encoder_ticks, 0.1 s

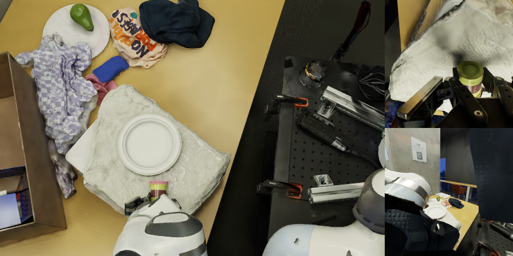R joints 66 68 -53 -78 25 114 101, 633 247 176, 3 -49 -87, 99 13 -4, 40. Camera 513 372 1274, 6 -29 -96, -98 -19 0
2801,2825,1442,1161,2327,3345,3192,40

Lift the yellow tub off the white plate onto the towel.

2817,2840,1426,1161,2312,3354,3210,1
